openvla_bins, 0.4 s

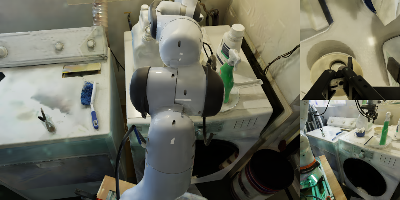R 134 -228 1066, -1 52 85, -97 -20 11, 60. Camera 979, -1 -61 -80

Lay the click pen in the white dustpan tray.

65 175 85 96 130 150 172
